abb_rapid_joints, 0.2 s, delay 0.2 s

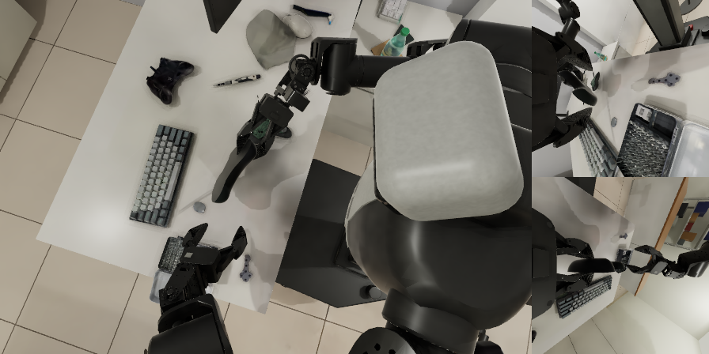R joints 9 -31 11 -116 9 -5 58, 359 -40 136, 26 87 -43, 91 -6 42, 29. L joints -47 77 -65 -123 -123 -35 35, 335 148 135, 2 -70 -72, 93 28 -24, 87. Camera 222 149 940, 8 -19 -98, -93 -38 0
T_ROB_R: MoveAbsJ [9.2,-30.8,11.5,-116.1,9.2,-4.6,58.1], vmax, fine, tool0;
T_ROB_R: g_MoveTo 29.2;
T_ROB_L: MoveAbsJ [-46.9,77.0,-64.7,-122.7,-122.6,-35.2,34.7], vmax, fine, tool0;
T_ROB_L: g_MoveTo 86.6;

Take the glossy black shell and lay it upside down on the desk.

T_ROB_R: MoveAbsJ [11.9,-35.7,15.2,-120.5,32.2,-20.9,47.5], vmax, fine, tool0;
T_ROB_R: g_MoveTo 0.0;
T_ROB_L: MoveAbsJ [-46.2,77.2,-65.5,-121.4,-125.0,-31.8,37.7], vmax, fine, tool0;
T_ROB_L: g_MoveTo 85.9;
